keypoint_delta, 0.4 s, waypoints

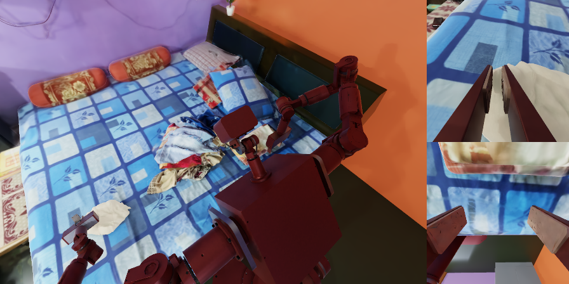R 370 949 718, 1 100 1, 80 -2 60, 74. L -651 1043 328, -52 67 53, 70 -1 71, 9. Camera 1127, 1 78 62, 100 -1 0

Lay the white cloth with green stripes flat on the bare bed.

R500500500500500501500500501 L500495500515501514487502485
